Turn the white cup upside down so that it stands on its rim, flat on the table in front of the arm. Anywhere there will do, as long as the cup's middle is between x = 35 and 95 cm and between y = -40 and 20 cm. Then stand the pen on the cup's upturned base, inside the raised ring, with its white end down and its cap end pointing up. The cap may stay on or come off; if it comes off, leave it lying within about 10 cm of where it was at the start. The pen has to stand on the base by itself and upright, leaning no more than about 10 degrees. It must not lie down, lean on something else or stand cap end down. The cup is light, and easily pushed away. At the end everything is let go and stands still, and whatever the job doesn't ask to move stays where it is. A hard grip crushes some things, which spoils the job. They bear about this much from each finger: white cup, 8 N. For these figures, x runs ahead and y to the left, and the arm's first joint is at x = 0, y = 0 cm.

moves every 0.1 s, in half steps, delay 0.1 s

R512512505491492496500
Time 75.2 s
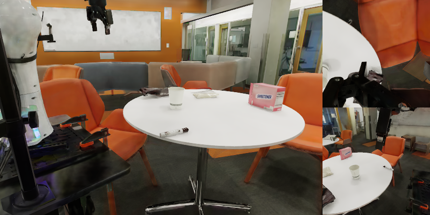C518 R431492495496597526421481559089e374410375

R524526508483482493500
R549550517466464486500
R571568528451450480500
R590584539441440477500
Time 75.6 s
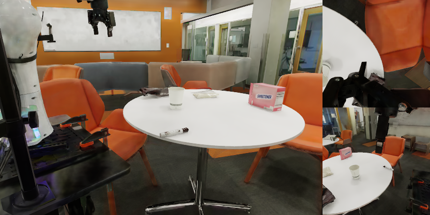C518 R434496495499599517415490552089e378409381

R604594547432434474500
R611598553428430474500
R615600555426428475500
R615598555424428476500
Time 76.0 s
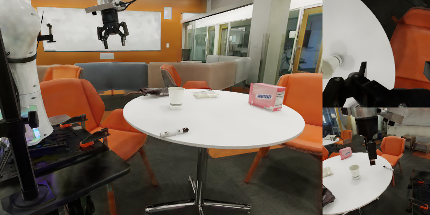C518 R449512500517597483403520515089e394407406

R615596557426428475500
R615596557426430475500
R612594559428430474500
R609594558427430473500
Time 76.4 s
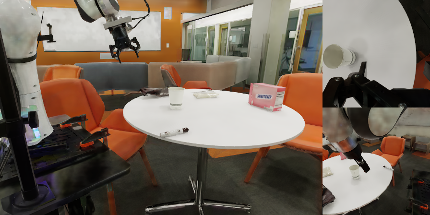C518 R463525505538584462408531475089e407413428

R609592558426430471500
R611592557426430471500
R610592555428432470500
R608592547432436473500
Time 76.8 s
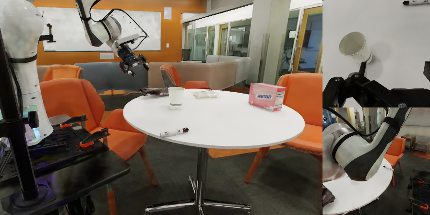C518 R478541511566560455430527434089e416427447

R604594540436440472500
R596590529445450477500
R586588518453458479500
R570572513467470484500
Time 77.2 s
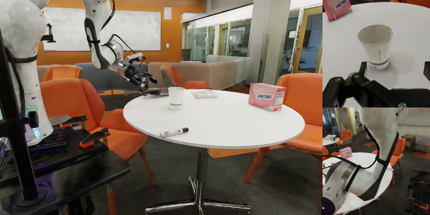C518 R494559514586536464459508409089e420443460

R556556512476476488500
R535530515485484492500
R521510518491490496500
R512498519495494498500
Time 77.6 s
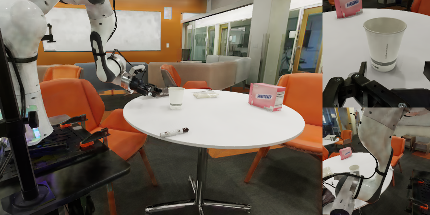C518 R500566514590529468466501406089e421451465

R509492518
R509492513
R507494510
R506496508
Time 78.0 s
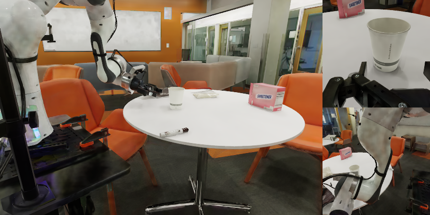C518 R500566515591528469467500405089e421452465

R503500505
R502502504
R501504502
R501504502
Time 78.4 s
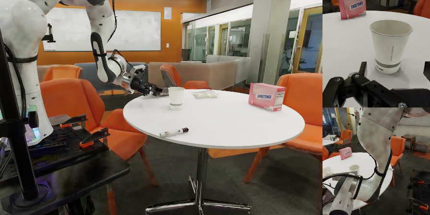C518 R501565516591527469468499405089e421452465

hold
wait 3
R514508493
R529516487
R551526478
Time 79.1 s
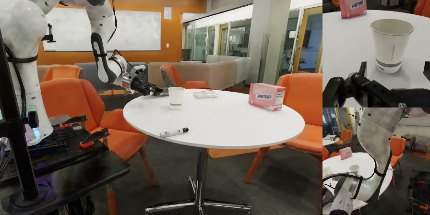C518 R502566516591527470469499405089e421452465

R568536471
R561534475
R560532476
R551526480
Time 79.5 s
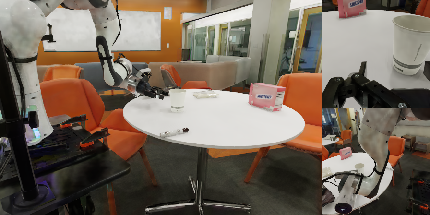C518 R510570512591527470469498405089e424455465

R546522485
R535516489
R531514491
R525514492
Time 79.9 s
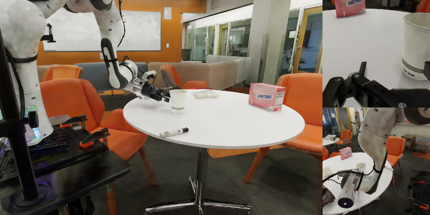C518 R517572510591527470469498405089e427458465

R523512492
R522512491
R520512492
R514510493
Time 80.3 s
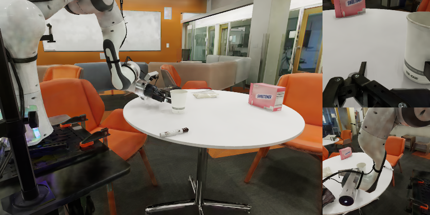C518 R520574509591527470469498405089e428459465

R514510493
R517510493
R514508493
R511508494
